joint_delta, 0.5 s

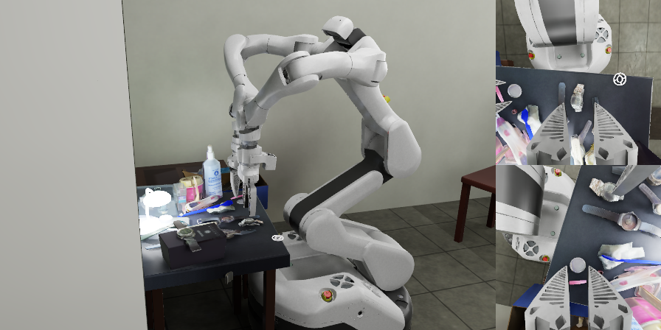R joints 48 -47 -130 -132 46 -60 21, 330 -166 43, 0 0 -100, 98 18 0, 45. L joints -51 24 130 -111 9 -8 -53, 374 40 68, 1 -1 -100, 6 100 -1, 66. Camera 973 1691 877, -32 -88 -34, -94 34 0

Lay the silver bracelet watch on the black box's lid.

R500500500500500500500502 L506497505502512491509501
